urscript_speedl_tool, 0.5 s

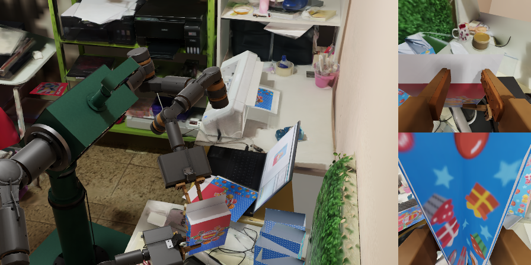R -11 1144 1046, 95 -1 32, 32 21 -92, 23. L -12 982 1059, 30 53 -80, -94 3 -33, 27. Base. Camera 1283, 0 58 82, 100 0 0

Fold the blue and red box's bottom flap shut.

speedl(in_tool([0.000, 0.000, 0.000, 0.00, 0.00, 0.00]), a=5) # right
rq_move(255) # right
speedl(in_tool([0.010, 0.000, 0.047, 0.00, 0.01, 0.01]), a=5) # left
rq_move(161) # left
set_base([0.000, 0.000, 0.000])
